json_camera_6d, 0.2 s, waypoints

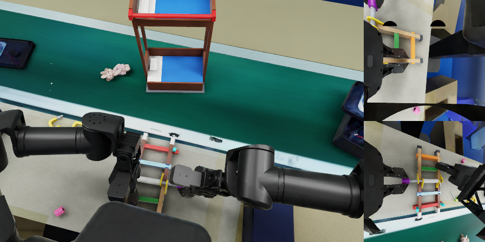R 5 218 821, -42 30 86, 16 -90 40, 20. L -179 277 811, -8 80 60, -99 -14 6, 14. Camera 881, 0 -39 -92
{"right": {"position": [0.005, 0.218, 0.821], "rotation": [-0.894, -0.304, -0.330, 0.160, -0.903, 0.399], "gripper": 0.020}, "left": {"position": [-0.179, 0.277, 0.811], "rotation": [-0.135, 0.587, -0.798, -0.988, -0.141, 0.063], "gripper": 0.014}}

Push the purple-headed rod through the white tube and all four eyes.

{"right": {"position": [0.005, 0.218, 0.821], "rotation": [-0.894, -0.305, -0.328, 0.161, -0.902, 0.400], "gripper": 0.000}, "left": {"position": [-0.179, 0.274, 0.812], "rotation": [-0.152, 0.587, -0.795, -0.985, -0.159, 0.070], "gripper": 0.000}}
